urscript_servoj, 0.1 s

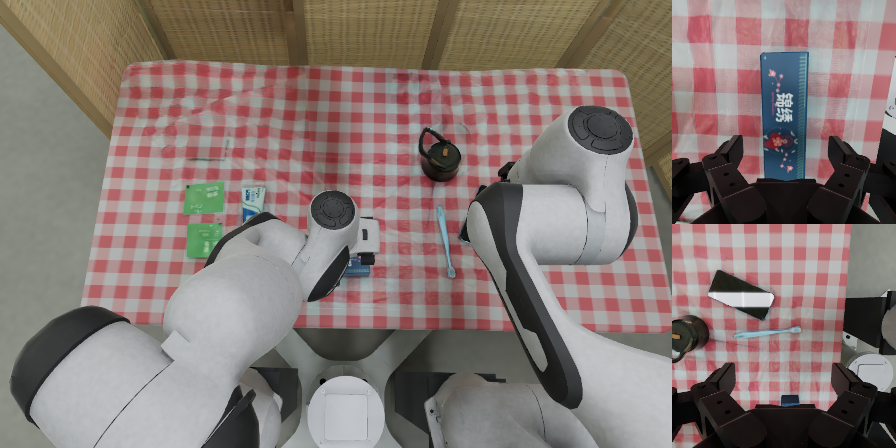R joints 1 -41 0 -153 -1 113 46, 332 -245 316, 1 -1 -100, -100 -1 -1, 85. L joints -11 -7 -24 -163 -7 156 15, 305 53 94, 0 0 -100, -100 -4 0, 76. Camera 69 42 1092, 30 1 -95, 3 -100 0
servoj([0.0140, -0.7154, 0.0046, -2.6735, -0.0099, 1.9682, 0.8016]) # right
rq_move(0) # right
servoj([-0.1886, -0.1252, -0.4134, -2.8438, -0.1207, 2.7267, 0.2586]) # left
rq_move(27) # left

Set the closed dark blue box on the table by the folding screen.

servoj([-0.1768, -0.0646, -0.4222, -2.8320, -0.0699, 2.7667, 0.2090]) # left
